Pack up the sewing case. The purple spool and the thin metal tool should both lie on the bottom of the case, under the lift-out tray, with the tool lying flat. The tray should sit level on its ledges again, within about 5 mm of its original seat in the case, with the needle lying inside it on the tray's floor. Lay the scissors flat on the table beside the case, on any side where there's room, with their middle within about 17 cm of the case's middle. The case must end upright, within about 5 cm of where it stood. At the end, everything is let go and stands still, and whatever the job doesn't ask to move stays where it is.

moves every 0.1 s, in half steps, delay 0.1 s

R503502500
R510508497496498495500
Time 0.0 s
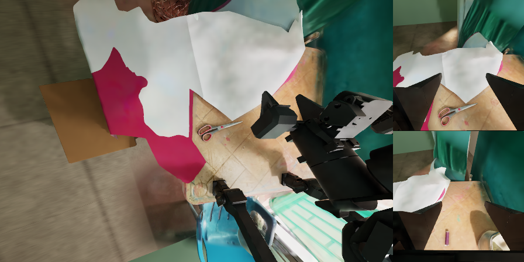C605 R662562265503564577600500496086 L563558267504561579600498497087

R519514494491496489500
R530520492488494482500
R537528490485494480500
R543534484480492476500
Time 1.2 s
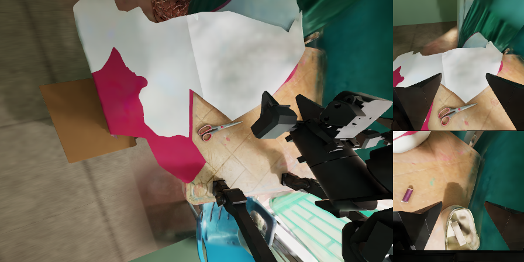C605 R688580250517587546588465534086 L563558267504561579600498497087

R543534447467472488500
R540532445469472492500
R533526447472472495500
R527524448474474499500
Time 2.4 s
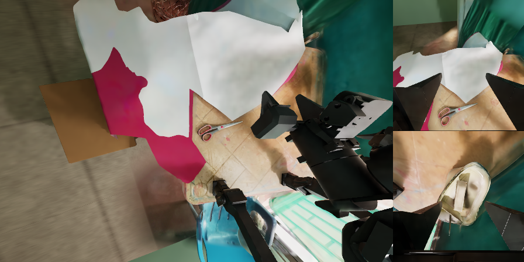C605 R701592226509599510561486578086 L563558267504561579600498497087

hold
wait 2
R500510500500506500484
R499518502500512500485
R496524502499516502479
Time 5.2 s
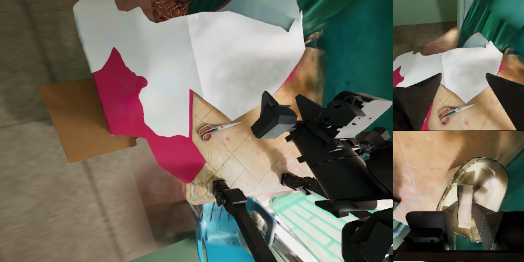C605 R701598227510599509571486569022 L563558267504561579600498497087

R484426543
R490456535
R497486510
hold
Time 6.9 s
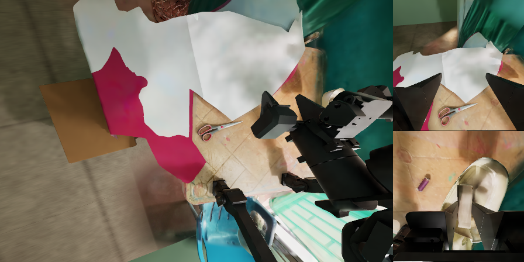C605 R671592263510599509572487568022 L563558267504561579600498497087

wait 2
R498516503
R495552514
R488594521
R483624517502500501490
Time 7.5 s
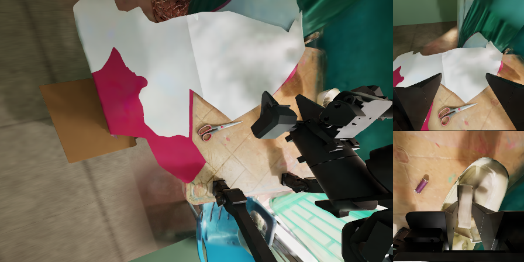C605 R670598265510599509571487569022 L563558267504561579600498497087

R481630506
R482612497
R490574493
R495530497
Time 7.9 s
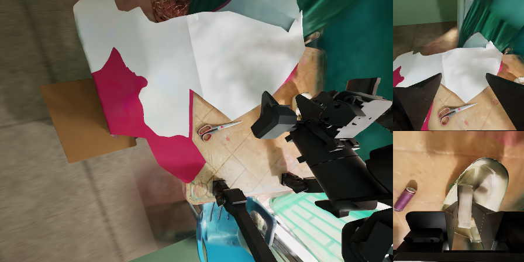C605 R667622265510599509571487569022 L563558267504561579600498497087

R499504502
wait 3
R500504500
R500506500
R501508498
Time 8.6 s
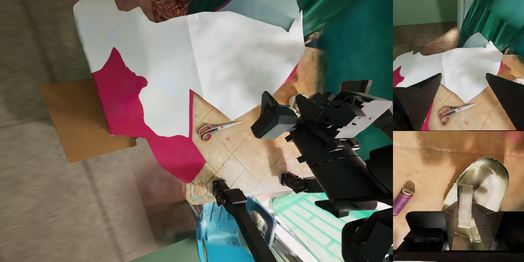C605 R666624265510599509571486569022 L563558267504561579600498497087

R500508500
R498510499
R498510499
R500510500
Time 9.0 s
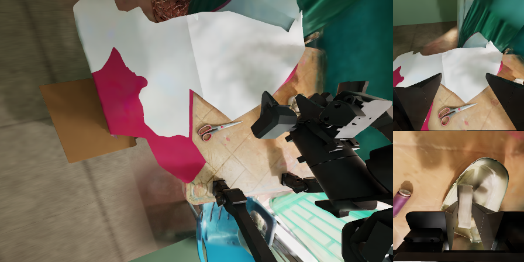C605 R666626265510599509571486569022 L563558267504561579600498497087

R500510500
R500500500
R500500500
hold
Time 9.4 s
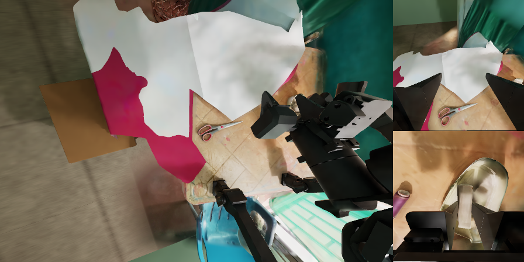C605 R666626265510599510571486569022 L563558267504561579600498497087

hold
R500502500500500500518
R500502500500500500518
R500502500500500500517
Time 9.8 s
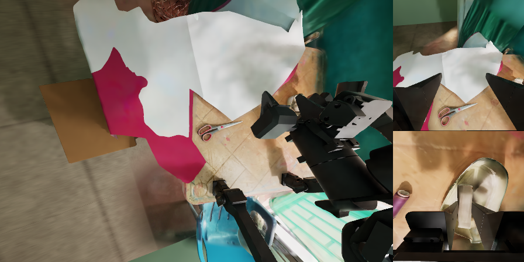C605 R666626265510599510571486569031 L563558267504561579600498497087

hold
hold
hold
hold
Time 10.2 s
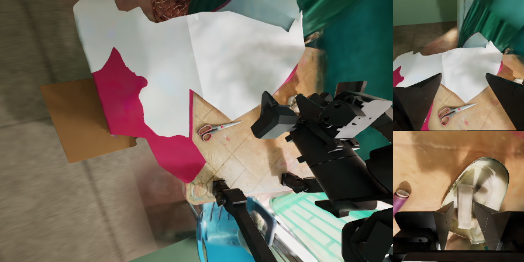C605 R666627265510599509571486569038 L563558267504561579600498497087

hold
R500486500
R501472498
R510446493501498498500
R517430483500494497500
R541424463499488492500
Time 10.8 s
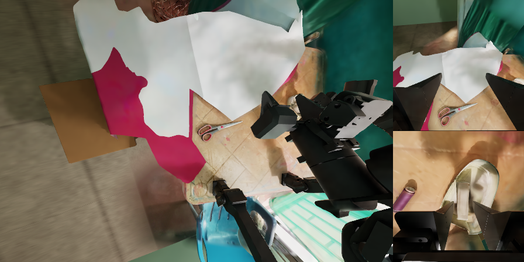C605 R667619264510599510571486569038 L563558267504561579600498497087

R560428447497484488500
R570430440497482488494
R568432440495482489494
R566432439495482489493
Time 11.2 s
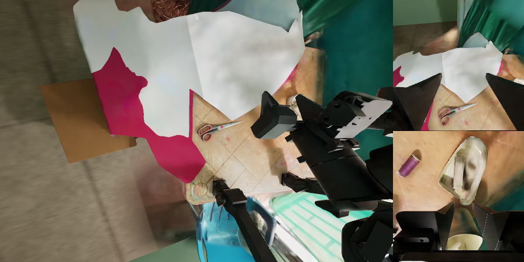C605 R679605254516598509562483577031 L563558267504561579600498497087

R568430440497482488500
R568430440498482486494
R568430440497482488500
R568428440497482488495
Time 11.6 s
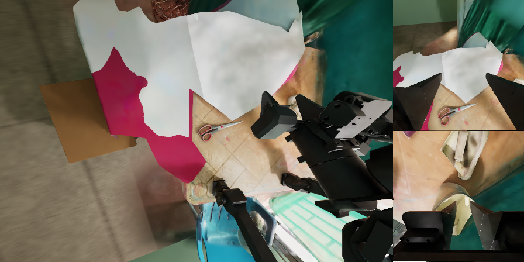C605 R692591242522597509551481584025 L563558267504561579600498497087

R568428440497482488500
R540456465499488492500
R514486488
hold
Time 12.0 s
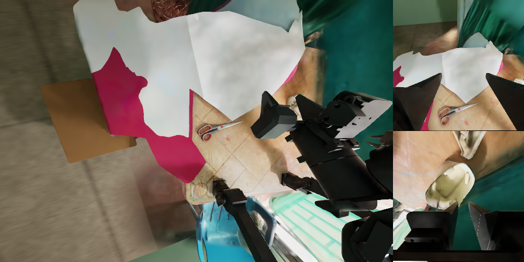C605 R703580233527596509541480589021 L563558267504561579600498497087

hold
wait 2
R503500492498498499500
R511506474495494497500
R522512452493490493500
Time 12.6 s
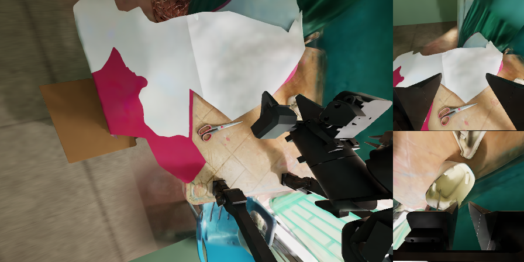C605 R703581232528596509540480589021 L563558267504561579600498497087

R530520431491486489500
R530524421487484488500
R525528417485484487500
R518528424485484490500
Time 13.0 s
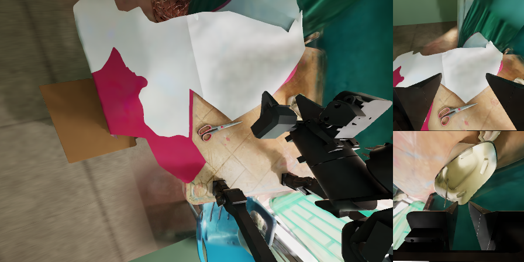C605 R708584218533594505530484594021 L563558267504561579600498497087

R511526439489488492500
R507516463492492494500
R502506484
R501500496
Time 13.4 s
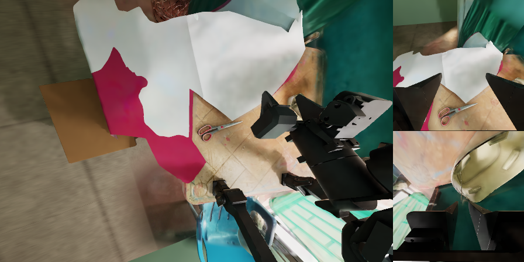C605 R710589207538593501522490597021 L563558267504561579600498497087

hold
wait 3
R508516503
R518548503503502500500
R519558501504504501500
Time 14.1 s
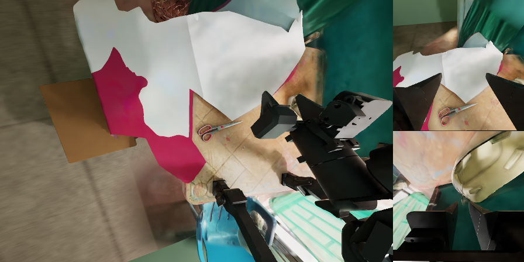C605 R711591207538592501523490597021 L563558267504561579600498497087

R510534500
R503508500
hold
hold
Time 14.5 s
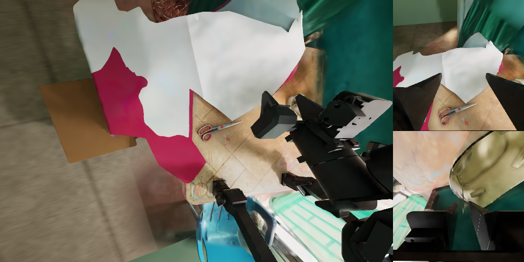C605 R713597207538593502524488596021 L563558267504561579600498497087

hold
hold
R500500500500500500480
R499500502500498500480
R500500500500500500492
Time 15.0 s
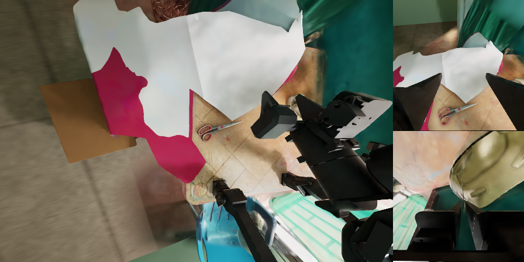C605 R713597207538593502524488596005 L563558267504561579600498497087

hold
hold
hold
R495488507
R492476511
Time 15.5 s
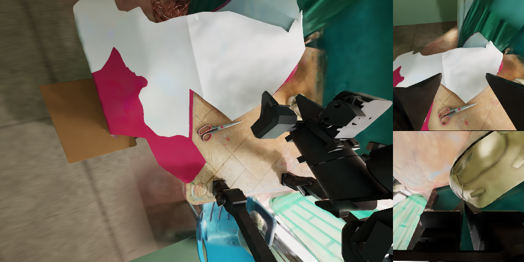C605 R713597207538593502523488596001 L563558267504561579600498497087

R494484515508510506500
R497500515516520512500
R496510516520524517500
R496510516520526517500
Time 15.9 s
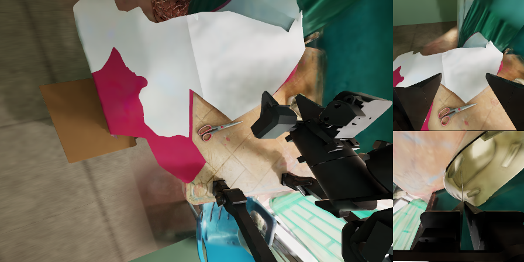C605 R712595210533594505532483593001 L563558267504561579600498497087

R494512518520526517500
R494514518520526517500
R492516519518524516500
R488516516518522513500
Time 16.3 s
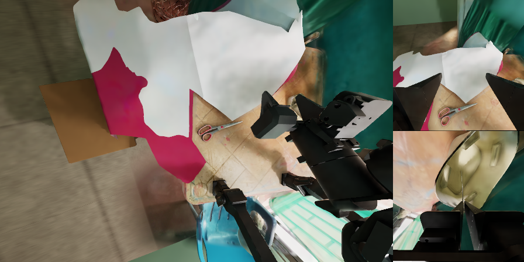C605 R711597214524596513551476583001 L563558267504561579600498497087

R490512510511514508500
R491510509510514507500
R492510511511514508500
R492512511511516508500
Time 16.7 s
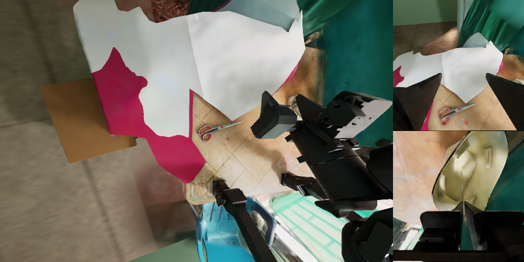C605 R709599216521596519561472574001 L563558267504561579600498497087

R493510507508510506500
R494508505508508506500
R493508507508508506500
R494510508507510507500
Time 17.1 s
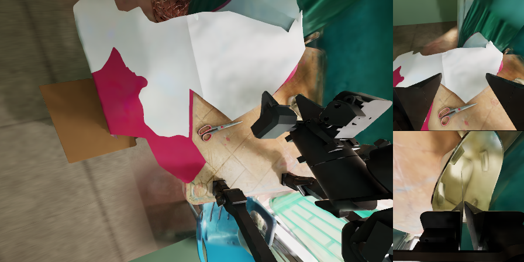C605 R708601218518595524568471567001 L563558267504561579600498497087

R495508507507510507500
R495508507507508505500
R495508507507506505500
R498504503
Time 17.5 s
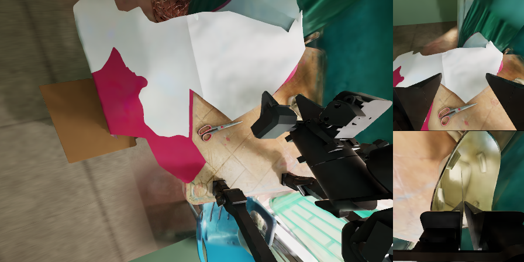C605 R707603219516595527573470562001 L563558267504561579600498497087

R496506502502504504500
R497506505502506504500
R497508505504506505500
R497508505505506506500
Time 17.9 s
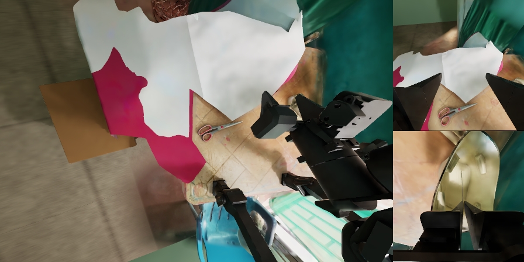C605 R706604220514595529576471559001 L563558267504561579600498497087

R495508507505506506500
R494508505505508506500
R497508505507506505500
R497508505505506506500
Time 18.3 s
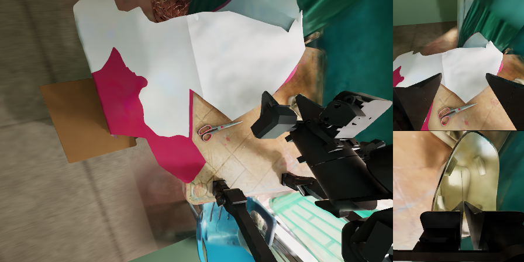C605 R705605221512594532579472554001 L563558267504561579600498497087

R496506502
R497504500
hold
hold
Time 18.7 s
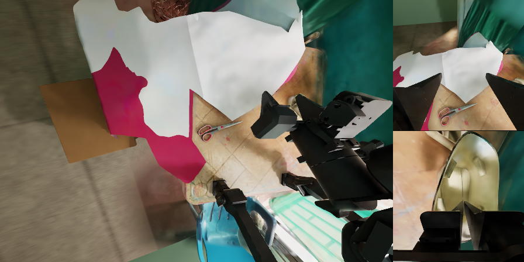C605 R705606221511594533581472551001 L563558267504561579600498497087

hold
R505508496490504493500
R509516491482506487500
R514518488476508485500
R514520488478510486500
R514520488478510486500
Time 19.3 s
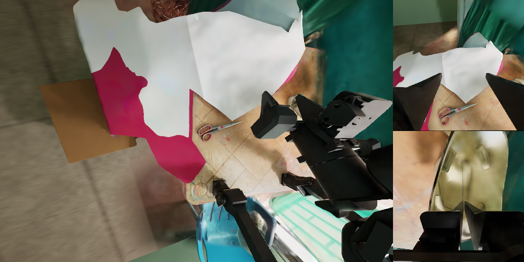C605 R707608220519596522581472552001 L563558267504561579600498497087

R513520489478508486500
R511518491476508485500
R511520491476510485500
R510520490476510485500
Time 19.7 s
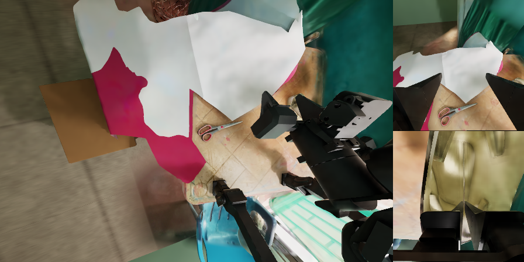C605 R709612218530595505581472552001 L563558267504561579600498497087

R511520491478508486500
R507512493487504491500
R502504497
R500500500500500500514
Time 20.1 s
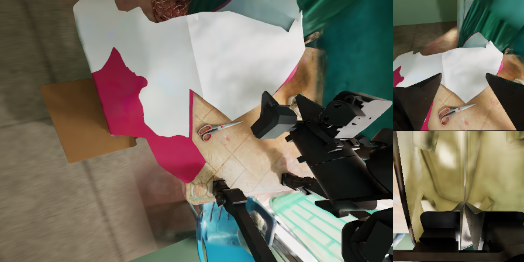C605 R711615217537593493581472551001 L563558267504561579600498497087

R500500500500500500509
R500500500500500500507
R500500500500500500495
R500500500500500500506
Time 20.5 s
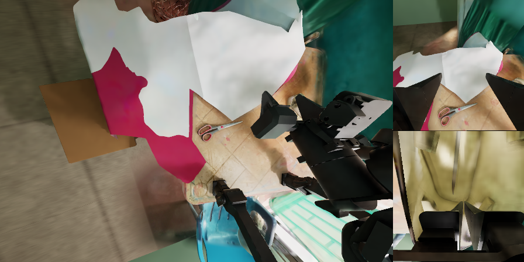C605 R711615217537593493581472551005 L563558267504561579600498497087

hold
hold
hold
R500488500
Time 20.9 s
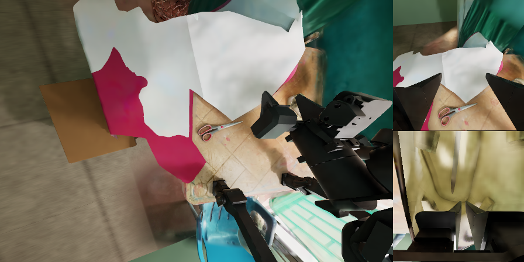C605 R711615217537593493581472551008 L563558267504561579600498497087

R500478500
R502452501
R500436500
R495434507499494502500
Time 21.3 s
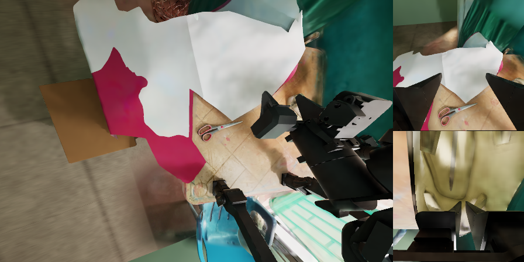C605 R711609217537593493581472552008 L563558267504561579600498497087

R489446509495488504500
R484454518494478505512
R482462522491470509512
R479466526489466509515
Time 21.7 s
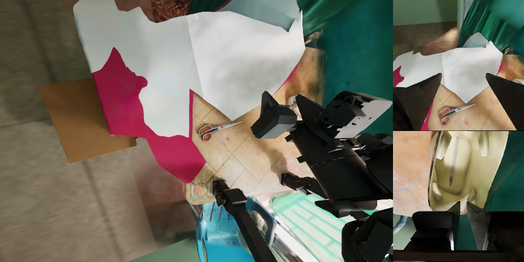C605 R709598219535593493576476561017 L563558267504561579600498497087

R479466526489466509506
R479468526489468509513
R477468525490468510508
R477468525490468510513
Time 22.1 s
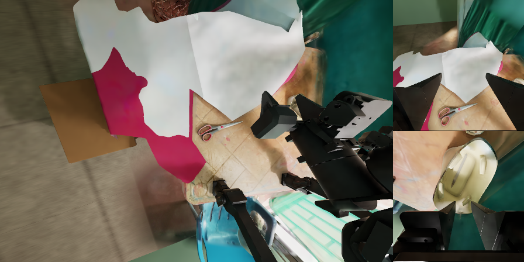C605 R704592225530595494561486578033 L563558267504561579600498497087

R479466526489466509507
R488480513480436508505
R497492505473404507500
R500502500468388507500
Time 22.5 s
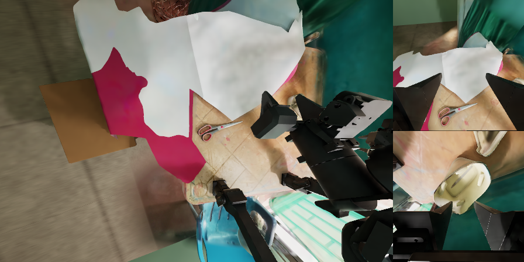C605 R701586228526596493529499596043 L563558267504561579600498497087

R500502500471388506500
R498500499482434504500
R500498500494478501500
hold
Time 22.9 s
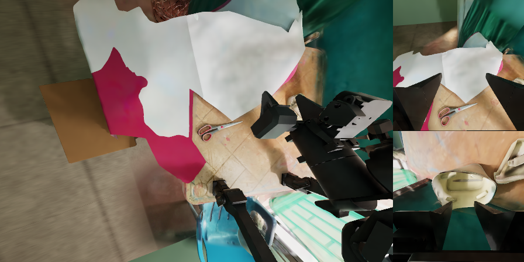C605 R701587228526596493470515594043 L563558267504561579600498497087

hold
hold
R490506510497492505500
R463524538489470512500
R424546568481440523500
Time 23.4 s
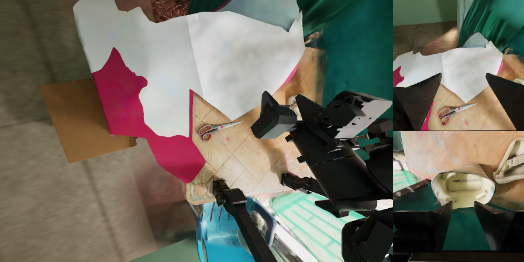C605 R700588230524597492467516593043 L563558267504561579600498497087

R384566587471416533500
R351580585466402540500
R326588567464398540500
R322588539462402539500
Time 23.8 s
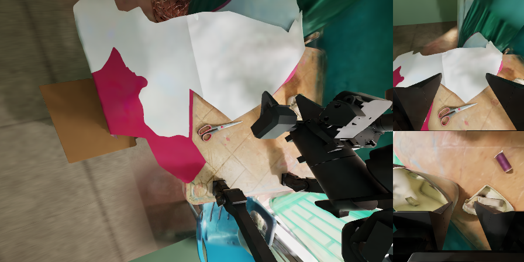C605 R675602246508598482418517554043 L563558267504561579600498497087

R337580514466414534500
R371564498473434527500
R419540493483460517500
R468516497493484507500
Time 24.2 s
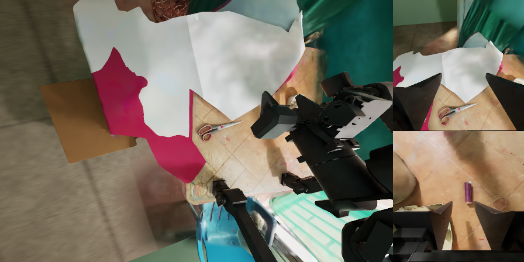C605 R646616249501593463400502501043 L563558267504561579600498497087

R496502499
hold
hold
hold
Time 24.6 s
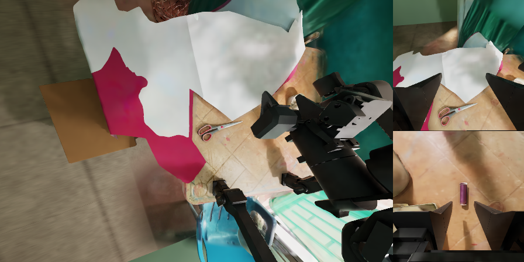C605 R643618249501592462400500497043 L563558267504561579600498497087

hold
R497526498
R494572488
R494586481
R497550488
R500512497
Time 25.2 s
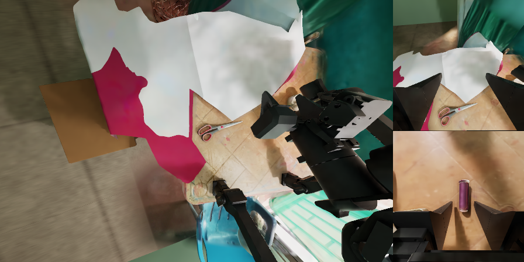C605 R643629247502592462400500496043 L563558267504561579600498497087

hold
hold
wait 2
R499498502500500500460
R500498500500500500460
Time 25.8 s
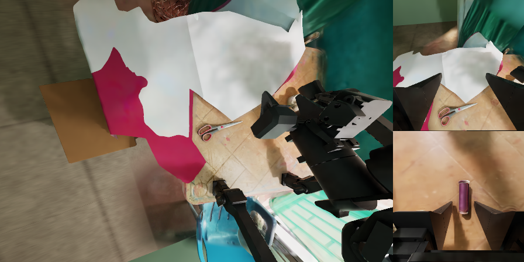C605 R643630246502592462400500497036 L563558267504561579600498497087

R498500499500500500472
R500500500500500500484
R500502500500500500484
R500500500500500500484
R500488500
R500474500
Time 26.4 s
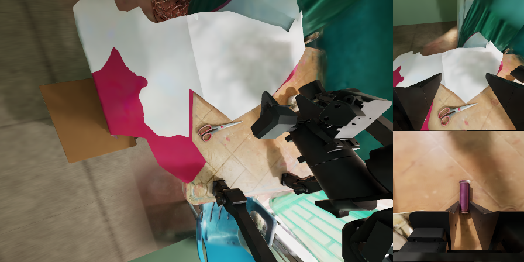C605 R643629246502592462400500497017 L563558267504561579600498497087

R519452501506508499490
R539438501510516500490
R565434502516524499490
R578436502520528497490
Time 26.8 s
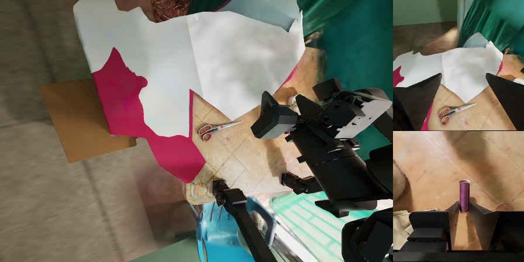C605 R648620247499594466400500504017 L563558267504561579600498497087

R583436501521530498490
R583436501521530498490
R583434501521530498490
R582434502521532498490
